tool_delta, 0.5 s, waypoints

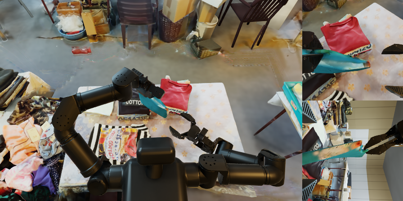R 142 1015 484, -77 0 64, 64 0 77, 108. L 19 887 581, 28 90 34, -57 44 -69, 9. Camera 1276, 1 86 52, 100 -1 0

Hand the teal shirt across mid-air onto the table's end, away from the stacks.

R503500568500501500493 L500500500500500500491
